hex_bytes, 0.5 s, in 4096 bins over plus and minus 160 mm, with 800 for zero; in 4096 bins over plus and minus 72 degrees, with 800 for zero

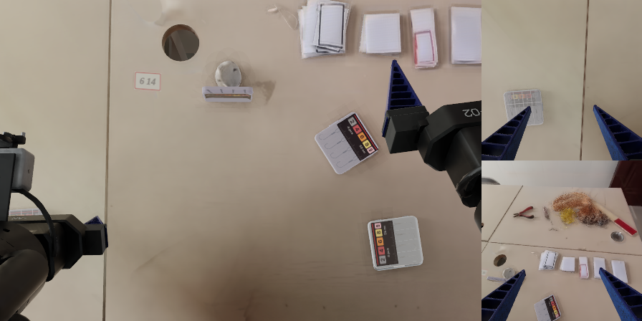R 200 475 120, -12 56 82, 99 2 14, 103. L -225 658 -39, 1 97 26, 100 -1 3, 88. Camera 721, 1 100 6, 100 -1 0

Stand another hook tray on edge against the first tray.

8008008008008008000006A650B7BD8106717EE25D
